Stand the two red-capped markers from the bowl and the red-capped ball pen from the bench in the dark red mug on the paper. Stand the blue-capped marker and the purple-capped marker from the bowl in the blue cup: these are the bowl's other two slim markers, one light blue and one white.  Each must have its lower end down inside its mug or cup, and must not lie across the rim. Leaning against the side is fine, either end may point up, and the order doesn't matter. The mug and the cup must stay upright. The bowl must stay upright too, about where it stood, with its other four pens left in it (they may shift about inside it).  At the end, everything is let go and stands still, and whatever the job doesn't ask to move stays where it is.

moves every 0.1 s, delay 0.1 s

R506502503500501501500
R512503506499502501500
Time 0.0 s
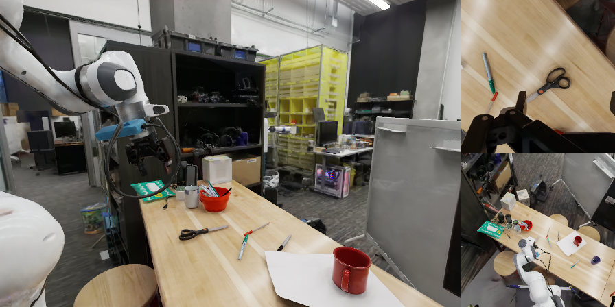C511 R446545414522597507408518535088e402455297

R530508515498506504488
R546512525498509505488
R564516536497511507480
R575520544496512508490
R580524549495513509482
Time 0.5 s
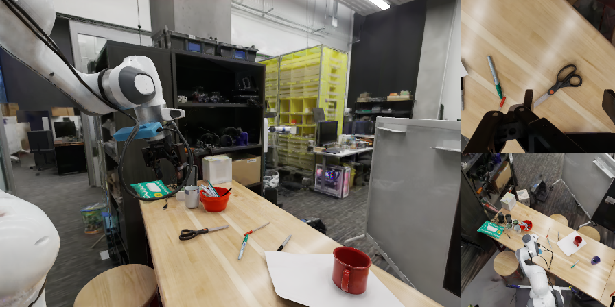C511 R462549420515599502413513547066e411452311

R582526551495513509490
R583526552495512509485
R582526552495512509494
R581525550494512509490
R580524548493512509500
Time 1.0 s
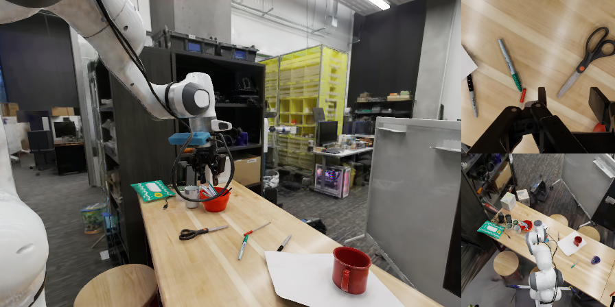C511 R488558434505600498420506559051e430454335

R580524548493512509493
R580524548494512509500
R578528548495512509500
R577530548495513510500
R567541544496512509500
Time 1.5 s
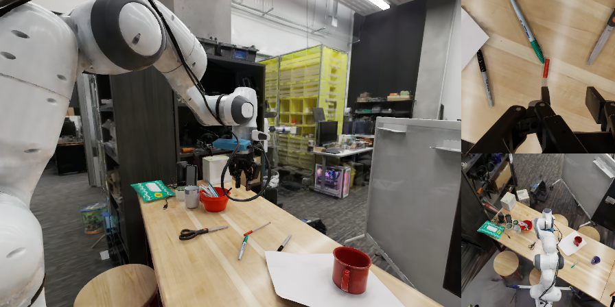C511 R516567447495600491428503569044e451470357

R559551541497511508500
R542554533498508506500
R527553525498506505500
R514539517499504503500
R507524512499503502500
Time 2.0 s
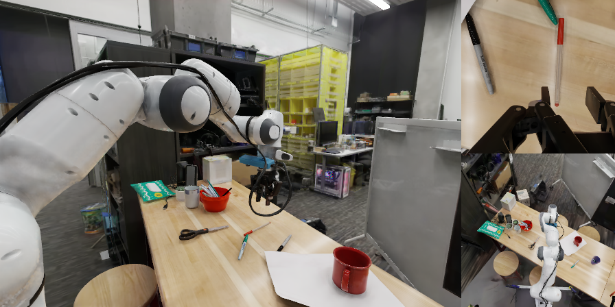C511 R532589456488599489434501575044e466493371

R503508508500503501500
R501498506
R500495504
R499495503
R498496502
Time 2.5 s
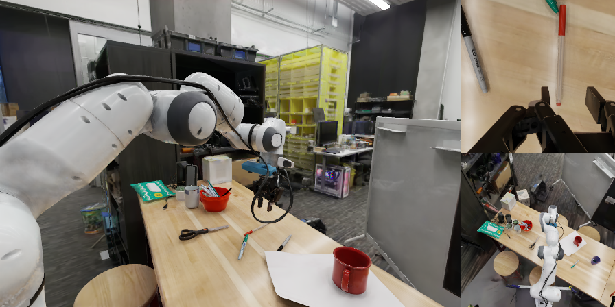C511 R533590457488599489434500576044e468498373

R498498501
hold
hold
hold
hold
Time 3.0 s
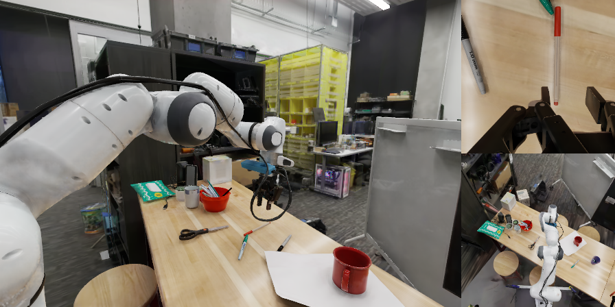C511 R532590458487599489436500577044e468498373

hold
hold
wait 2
R501505501500499500495
R503511502501499499495
R503523503501499499486
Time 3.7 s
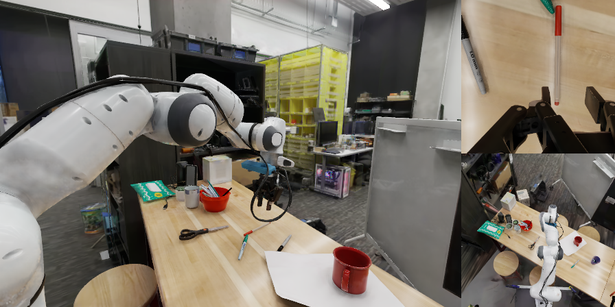C511 R532591458487598489436500577038e468500374

R504532503501499499489
R505528504502499499492
R506528505502499498493
R506525505502499498493
R506520506502499498495
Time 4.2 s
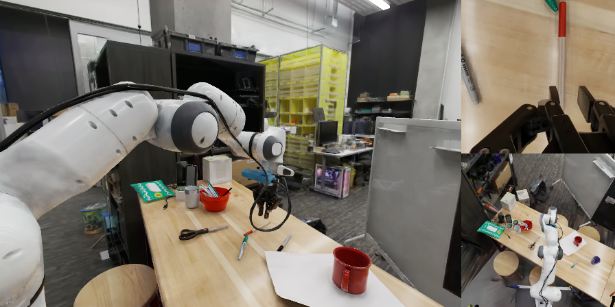C511 R532600457486598488436500577022e469503375

R505518505502499498500
R505516505503499498500
R505512505503499498500
R504511504503499498500
R504511503502499498500
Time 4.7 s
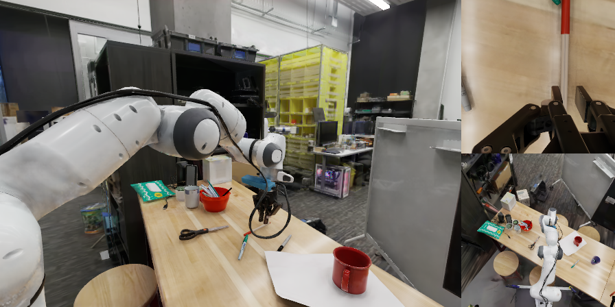C511 R532605457486598488436500577022e469506375

R503509503502499498500
R502510502
R501510501
R501509500501499499500
R501507500
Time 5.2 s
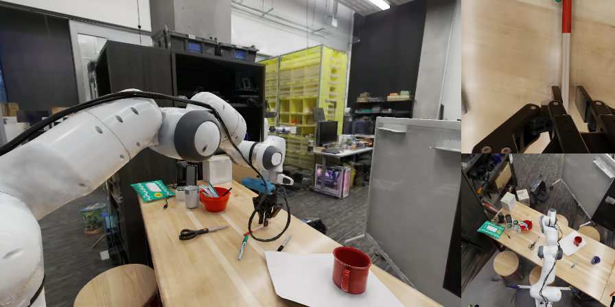C511 R532608457486598488436500577022e470507376

R501505500
R501504500
R502503501
R502502501
R502502501
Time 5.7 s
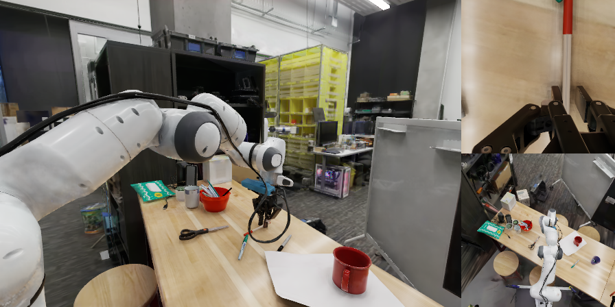C511 R532609457486598488436500577022e470507376

R501502500
R500502499
R500501498
R500501498
R499501498
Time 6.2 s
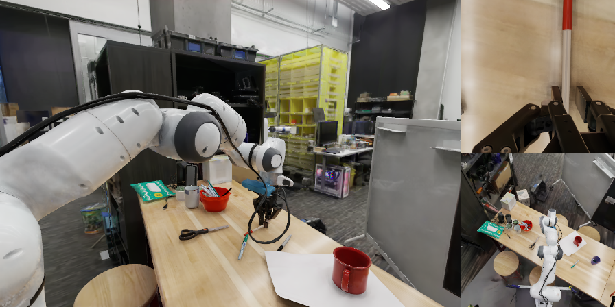C511 R532609458487598489436500577022e470507376

R499501498
R499501497
R499501497
R499501498
R499501497
R499500497
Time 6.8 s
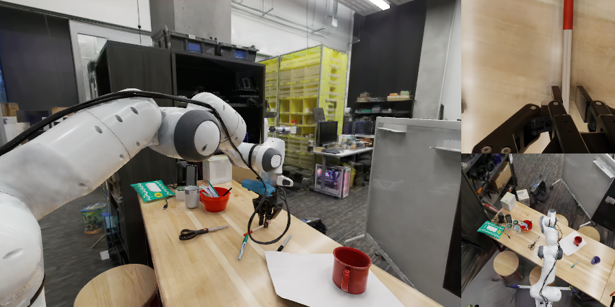C511 R532609458487599489435500576022e470506376

R499499498
R499499498499500500478
R499499498499500500478
R499499498499500500481
R501499497500500500490
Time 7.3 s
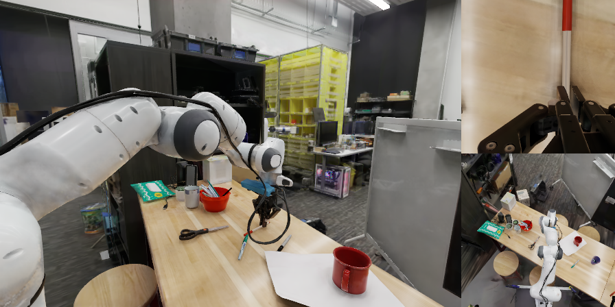C511 R532609458487599489435500576007e469506375

R501499498500500500494
R501499498500500500494
R501493498500500500494
R502486499
R500471497
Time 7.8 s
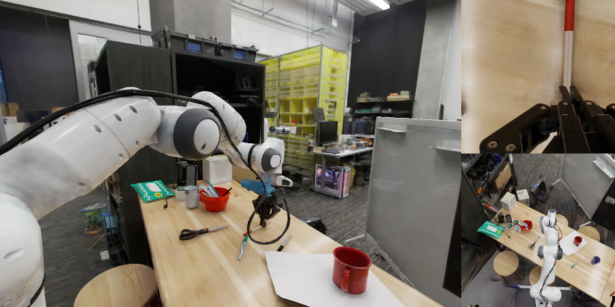C511 R532609457487599489435500576007e469504375

R497456496
R493446493
R488443489
R487452488
R488463489
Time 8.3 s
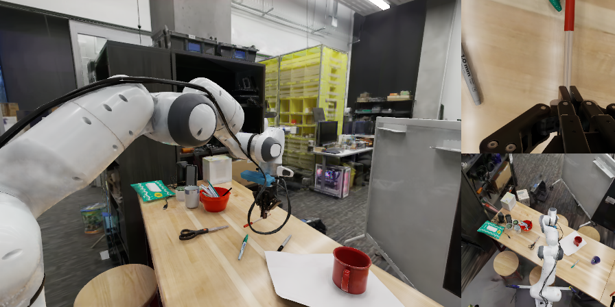C511 R531595455489599490435501576007e467496372

R490477493
R492486496
R494490499
R496491501
R497490503
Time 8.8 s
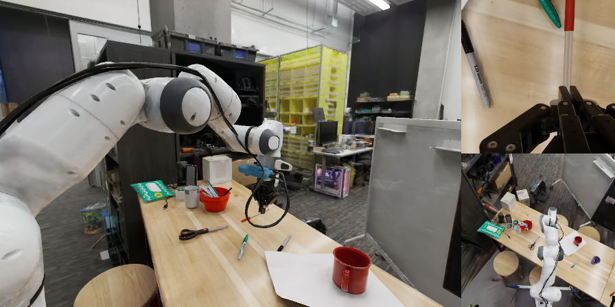C511 R530593453488599488435501576007e466491370

R498489503
R498489503
R498492503
R498495503
R499499504
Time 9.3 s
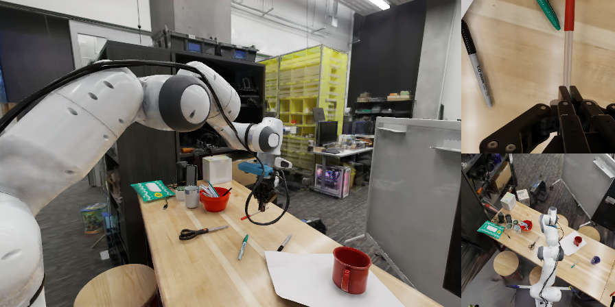C511 R529590453488599489435501576007e465491370

R500501503
R500502503
R501502503
R501502503
R501502503
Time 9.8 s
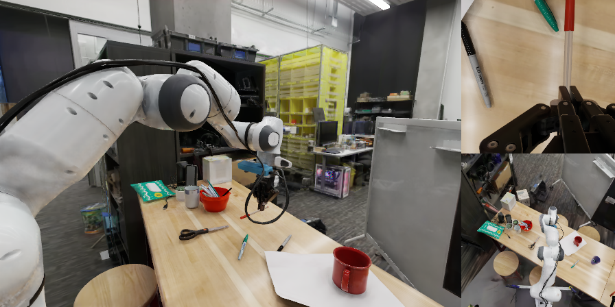C511 R529589453487599489435500576007e465491370

R501503503
R501503503
R501503502
R501502501
hold
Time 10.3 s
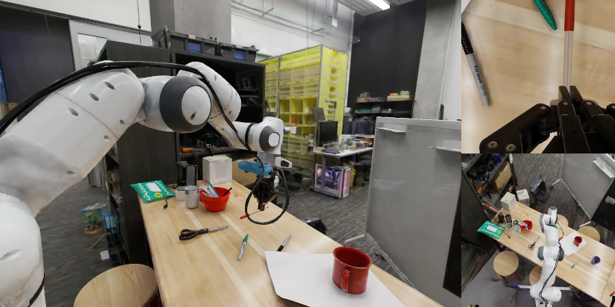C511 R529590453487599489435500576007e466491370

hold
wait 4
R501493498
R503486496501499499494
R509466490503497497494
R514449482505495496494
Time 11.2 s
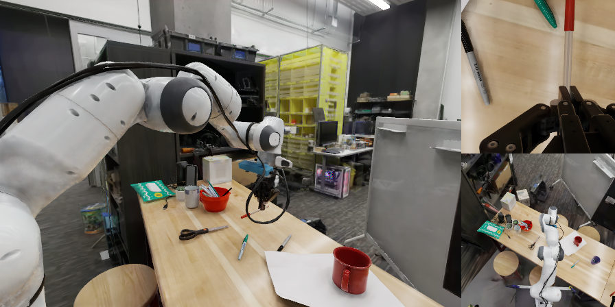C511 R531586454488599491434499575007e465488367

R523433470508493493494
R527425459510492492494
R533435445513490490494
R538449437515489489494
R541466430516488488494
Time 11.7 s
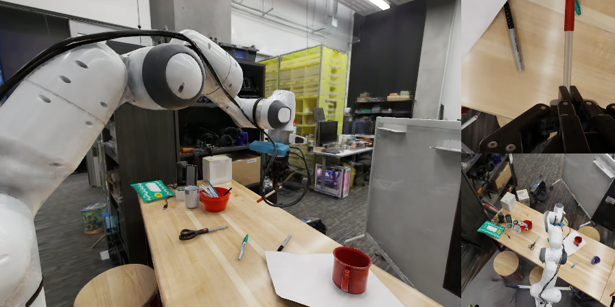C511 R545563443497600502427496569007e463478358

R541478426516487487494
R541484425516487487494
R540486425516487486494
R540487426516488486494
R540487427515488486494
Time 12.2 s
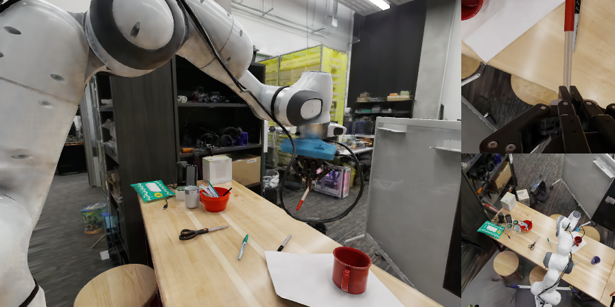C511 R569555414510596526416494554007e461467340

R538489431514489486494
R537492435513489486494
R531500446511491488494
R525508455508493489494
R516512470505496492494
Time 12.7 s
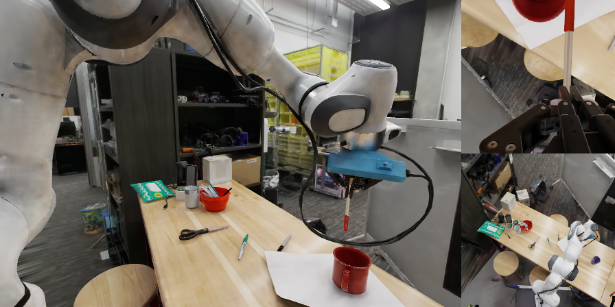C511 R583553392516589543410496543007e463465332

R511515482503497493494
R505512492501499495494
R503508497500500496494
R501505498500500496494
R501503498500501496494
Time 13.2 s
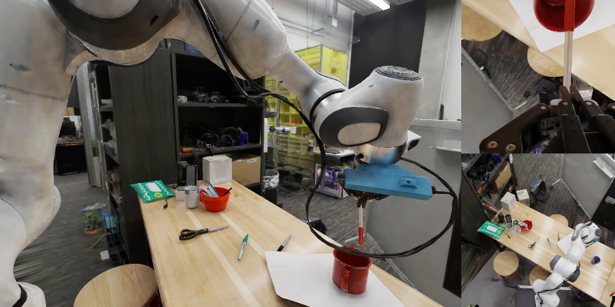C511 R585556390517588545409497541007e464465330

R501502496499501496494
R501503495499501496494
R500503495499501497494
R498501496
R498499497
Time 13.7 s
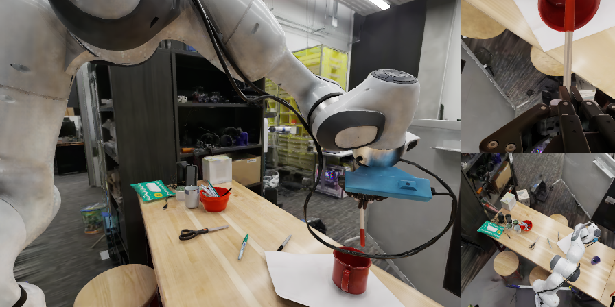C511 R586558389520587544409500542007e464465330

R497497498
R497496499
R497496499
R498498500
hold
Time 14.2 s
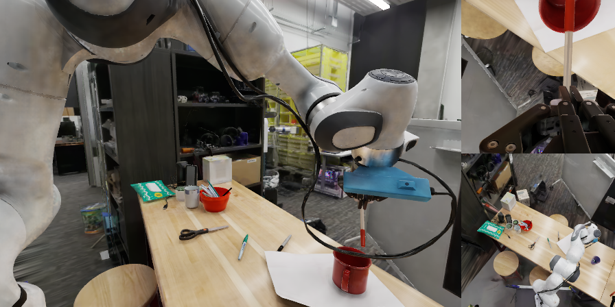C511 R585557389521587544409500542007e463465329

hold
hold
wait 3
R502502502504500498494
R503504503508500497494
R504510505517500492494
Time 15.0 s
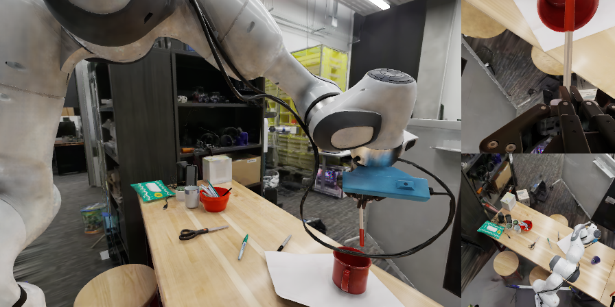C511 R585557390522584549409500542007e463465328

R505517505524500489494
R504530502525500488494
R503541498522500489494
R503549496513500492494
R504552497507500495494
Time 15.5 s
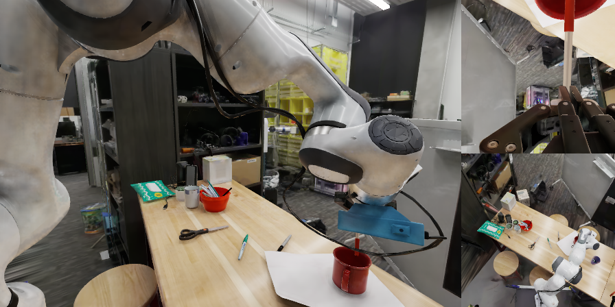C511 R584566390531565569409499542007e466466325

R505545499502499497494
R505536502
R506525503
R508518504
R509510504
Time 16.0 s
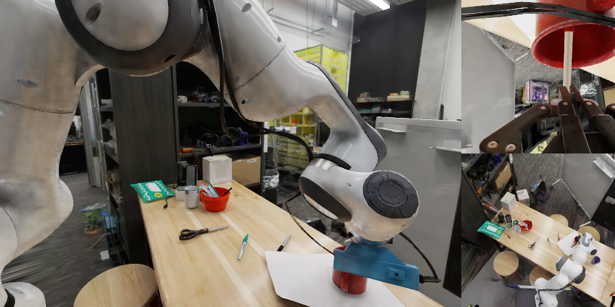C511 R583581388531564570409499541007e473471323

R510505504
R511501504
R511500504
R511500504501501499528
R510500503501501499528
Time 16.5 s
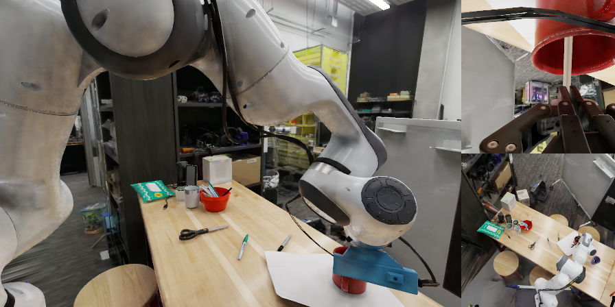C511 R583582388532564570409500541007e474472323

R508501502501501499527
R505502502501500500518
R502502501501500500509
hold
hold
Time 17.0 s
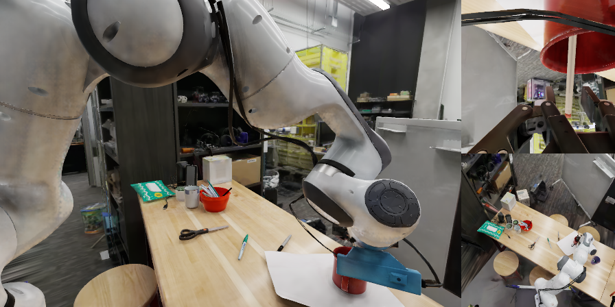C511 R586582389533563571409500542034e475473323

R498498500
R498498500
R498498500
R498498499
R498498499
R498498499
R498498500
R498498500
R496491497
R495483493
R488466489499498500500
R480451486498497500500
R459453505494489499500
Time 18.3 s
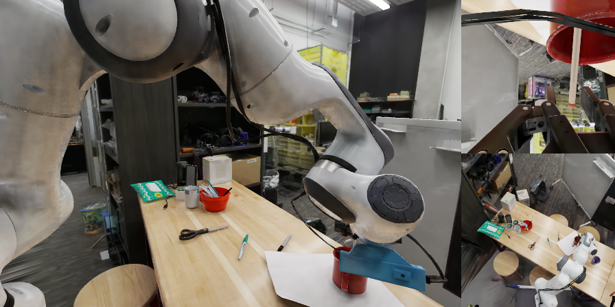C511 R587576388534561571409502541034e472470323

R441461524489483498500
R427476545485477497500
R421487558483475496500
R420493563482474495500
R424496561482475494500
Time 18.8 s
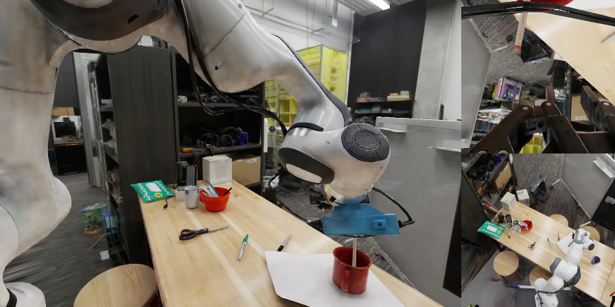C511 R566564405519568570402514513034e459462327

R429497557482476493500
R433497555482477491500
R436498554482478491500
R437498555483478491500
R438498556483478490500
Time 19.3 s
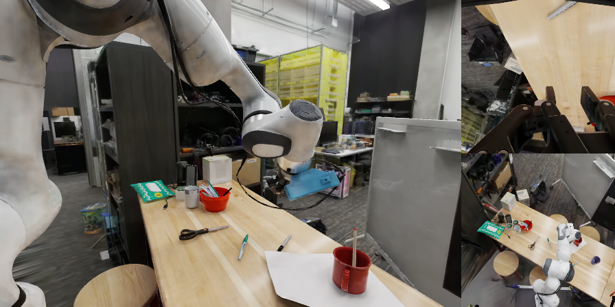C511 R537562433502581558407524471034e450459335

R440498557484479490500
R443498559485479490500
R445497562486479490500
R447499565486479491500
R447502567486479492500
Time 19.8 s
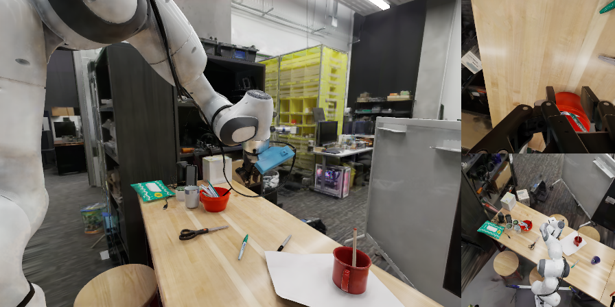C511 R514560454499590544424528442034e447459342

R448506568485480493500
R450508569485480493500
R452510570485480493500
R454511571485481493500
R455512572486481492500
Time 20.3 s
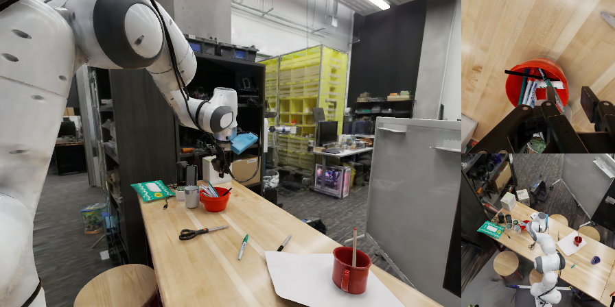C511 R488560478496596528449522417034e448466355

R456514574486482491500
R459519572486483491500
R462524571487484491500
R474533560489489492500
R484541550492492493500
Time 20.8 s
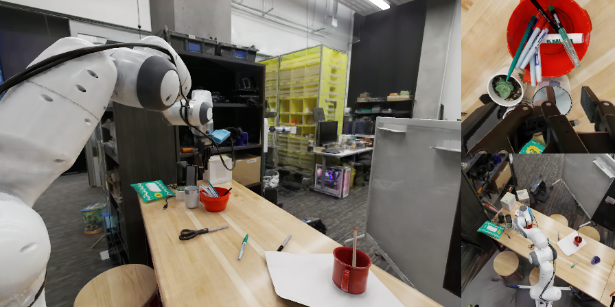C511 R465565503499599512476511404034e447483375

R498540534494496495500
R507535522496499495500
R513522512497500496500
R513511507498501496500
R511505504498501495500
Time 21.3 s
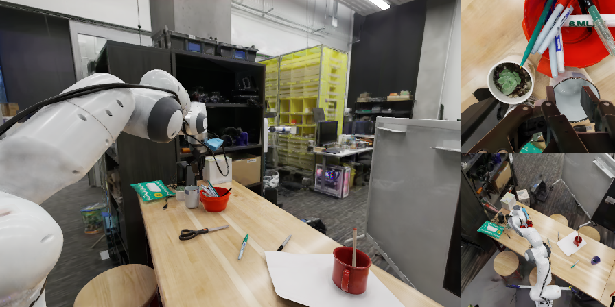C511 R464574509499600509479509403034e445495385

R509503502498500495500
R507504501498500495500
R507506501498500495500
R505506501498501496500
R504505502499501497500
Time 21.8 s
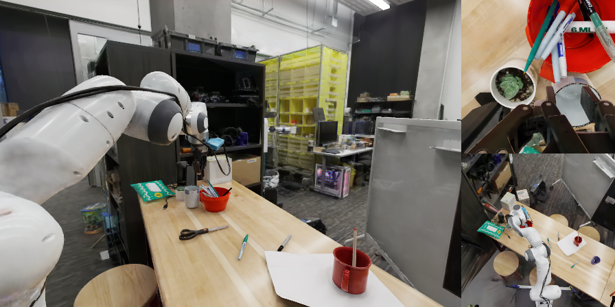C511 R466575510503600508480508402034e445497386

R502503501
hold
hold
R501498499
hold
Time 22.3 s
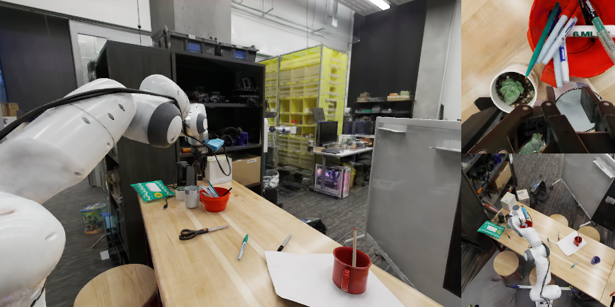C511 R466575510504600508479509403034e444498387

hold
hold
hold
R501505500500499500500
R503510502501498499500
R504518502501497499500
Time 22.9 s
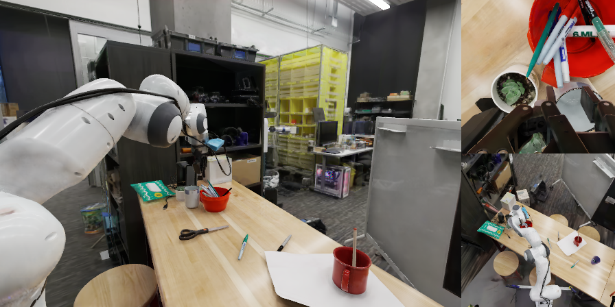C511 R466576510504600508479509403034e445498387

R504523503501496500500
R503523504501496500500
R502522505502496500500
R502518506502496500500
R502513506503496500500
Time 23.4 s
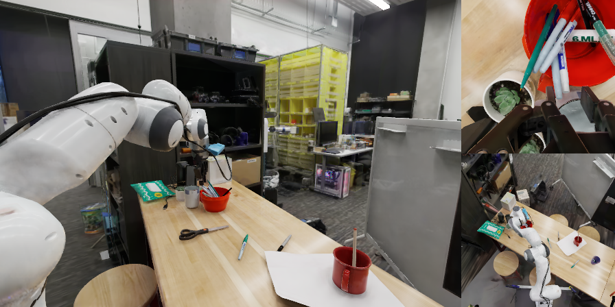C511 R467583509505600506479507402034e445501388

R502511506503496500500
R502511506503496500500
R501510506503496500500
R500510504502496501500
R499511503502497501500
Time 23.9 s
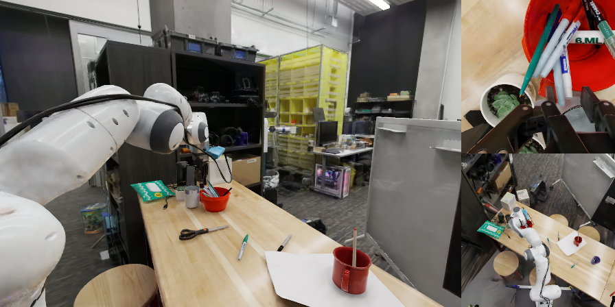C511 R467586510504600506480507402034e445502388

R499510503501497501500
R499508503502497501500
R500506504502497501500
R500504504502497501500
R500503504502497501500
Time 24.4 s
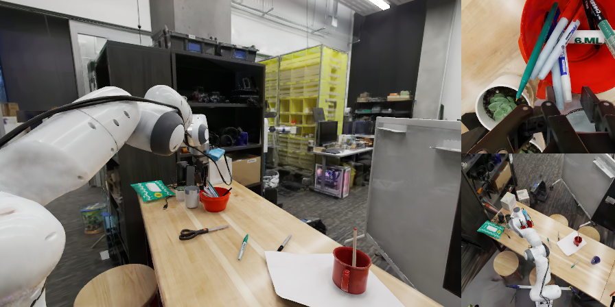C511 R467587509504600505480506402034e446503388

R500503504502497501500
R500503504502497501500
R500503503502498501500
R499502502
hold
R498500499
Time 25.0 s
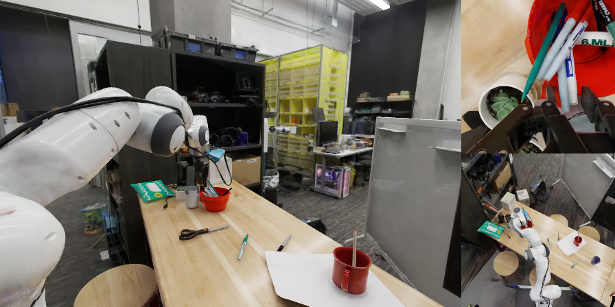C511 R468588511504600508482508402034e446503389

R498499498
R498499498
R498499498
R499499498
R499499498
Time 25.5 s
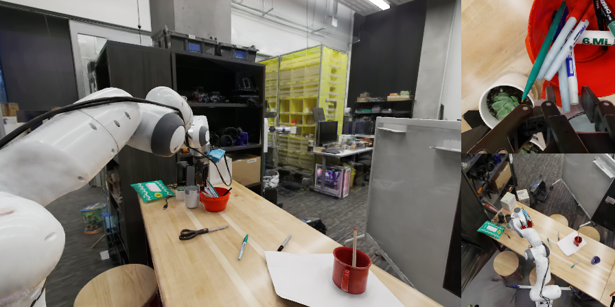C511 R467588511503600508482508402034e446503388

R499499498
R499499498
R499499498500500500466
R499499498500500500466
R500499498500500500469
R501499499500500500478
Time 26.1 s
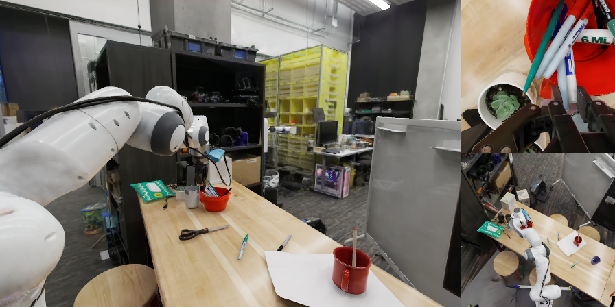C511 R467588510503600508482508402018e446503388

R501499500500500500483
R501499501500500500483
R500496501500500502483
R500493501500500504490
R500490501500500505490
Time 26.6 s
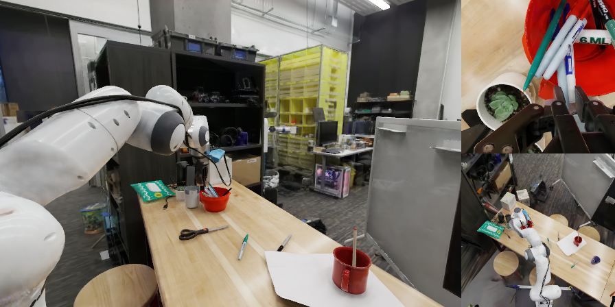C511 R467588510502600508482508402017e446502388

R500489501500500506490
R496487501500500505490
R493485502499499504490
R486480501499499503490
R481476501
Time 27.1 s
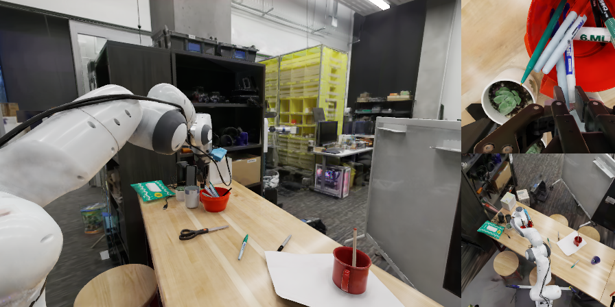C511 R466585511497599510481509402017e447501387

R477471500
R475469499
R473468499497501500490
R472468498497502500490
R475462495497502500490
